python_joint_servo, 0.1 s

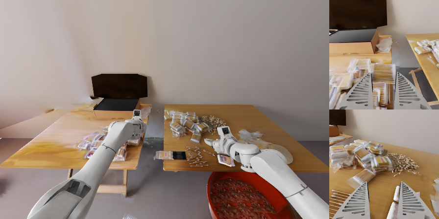R joints -48 -35 -11 -113 35 -47 -16, 665 -265 73, 86 4 -51, 14 -98 16, 84. L joints 23 13 20 -86 -36 50 32, 777 202 86, 82 9 -56, 6 -100 -8, 64. Base. Camera 42 27 634, 87 1 -50, 0 -100 0
right.servo_j([-0.844, -0.608, -0.192, -1.971, 0.607, -0.815, -0.282])
right.gripper.move(0.084)
left.servo_j([0.394, 0.233, 0.347, -1.493, -0.622, 0.868, 0.561])
left.gripper.move(0.064)
base.move(0.000, 0.000, 0.000)

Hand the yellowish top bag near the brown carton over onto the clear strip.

right.servo_j([-0.856, -0.654, -0.217, -1.972, 0.578, -0.762, -0.230])
right.gripper.move(0.086)
left.servo_j([0.423, 0.292, 0.382, -1.555, -0.611, 0.868, 0.503])
left.gripper.move(0.048)
